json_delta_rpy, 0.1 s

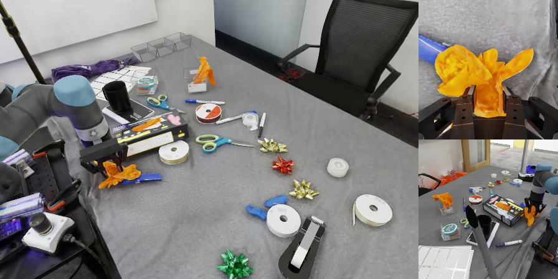R 301 -123 35, 0 0 -100, -99 12 0, 29. Camera 269 -722 614, 40 62 -68, 81 -58 -5

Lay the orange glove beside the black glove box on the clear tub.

{"arm": {"position": {"x": -0.5, "y": -0.2, "z": -0.2}, "grip": 0.24}}
